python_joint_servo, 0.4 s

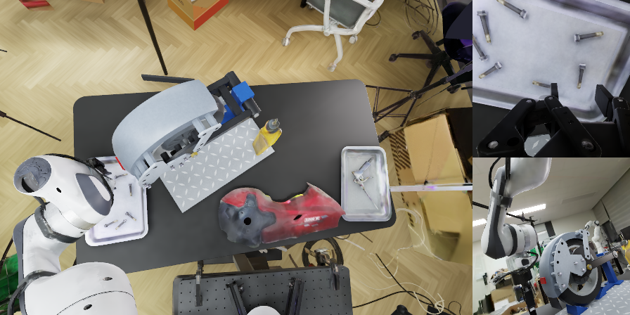R joints 51 49 -13 -86 14 134 109, 552 453 99, 1 -1 -100, 98 22 1, 49. Camera 461 135 904, 15 -15 -98, -13 -98 13
arm.servo_j([0.883, 0.852, -0.234, -1.502, 0.242, 2.345, 1.898])
arm.gripper.move(0.049)

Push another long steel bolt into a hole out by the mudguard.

arm.servo_j([0.873, 0.946, -0.249, -1.354, 0.241, 2.266, 1.958])
